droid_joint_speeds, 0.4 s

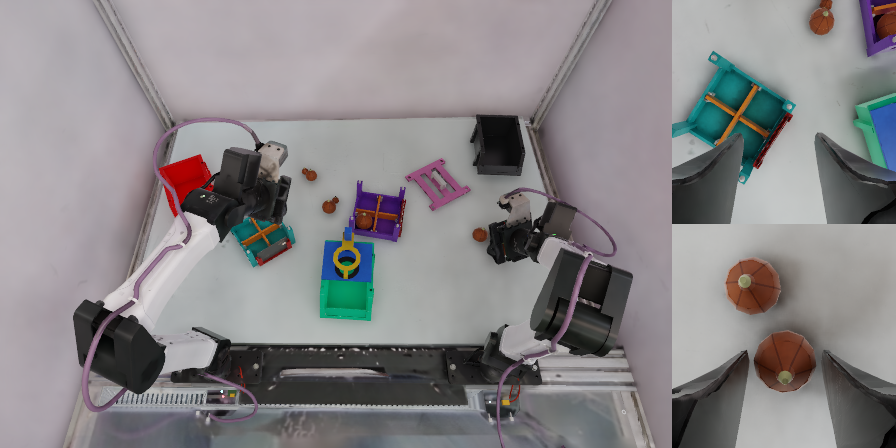R joints -24 85 34 -8 -28 -36, 297 -375 33, 63 23 -74, 35 -94 0, 54. L joints -22 73 63 -36 -1 0, 313 178 208, 66 -26 -71, -37 -93 0, 51. Camera -174 13 968, 50 3 -87, 1 -100 -3

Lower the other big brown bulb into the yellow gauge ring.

[0.00, 0.00, 0.00, 0.00, 0.00, 0.00, 1.00, 0.00, 0.00, 0.00, 0.00, 0.00, 0.00, 0.39]
